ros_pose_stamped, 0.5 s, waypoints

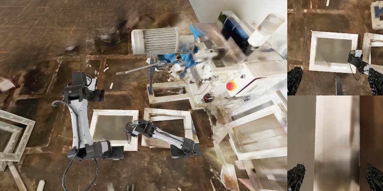R 265 100 40, 47 -1 -88, -3 -100 0, 86. L 273 311 703, 44 0 -90, 0 -100 0, 94. Camera -119 48 1375, 51 -3 -86, -3 -100 2
right_pose: {position: {x: 0.2649, y: 0.0999, z: 0.0401}, orientation: {x: 0.970, y: -0.017, z: 0.241, w: 0.002}}
right_gripper: {position: 0.0857}
left_pose: {position: {x: 0.2726, y: 0.3115, z: 0.7028}, orientation: {x: -0.974, y: -0.002, z: -0.227, w: 0.001}}
left_gripper: {position: 0.0940}

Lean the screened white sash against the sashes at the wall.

right_pose: {position: {x: 0.2639, y: 0.0970, z: 0.0390}, orientation: {x: 0.971, y: -0.016, z: 0.238, w: 0.011}}
right_gripper: {position: 0.0864}
left_pose: {position: {x: 0.2726, y: 0.3114, z: 0.7029}, orientation: {x: -0.974, y: -0.002, z: -0.227, w: 0.001}}
